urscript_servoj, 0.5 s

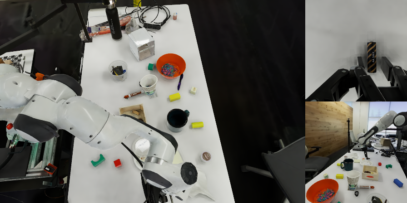R joints -22 56 -7 -74 -6 114 -33, 570 -348 14, -34 -6 -94, -19 98 0, 34. Camera 565 -399 999, 3 45 -89, 100 -8 -1
servoj([-0.3879, 0.9847, -0.1257, -1.2858, -0.1053, 1.9839, -0.5812])
rq_move(156)

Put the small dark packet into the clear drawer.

servoj([-0.3900, 0.9770, -0.1202, -1.2958, -0.1111, 1.9894, -0.5826])
rq_move(255)
